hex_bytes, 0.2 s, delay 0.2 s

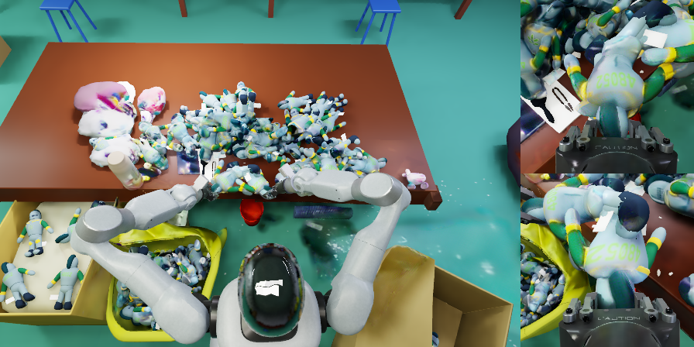R 44 1252 635, -50 84 23, 66 19 72, 49. L -196 1240 645, 29 80 53, 75 15 -64, 45. Camera 1673, 1 86 51, 100 -1 0

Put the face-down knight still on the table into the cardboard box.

82F81673086C7A685BED787980C75E8858CB823FFF
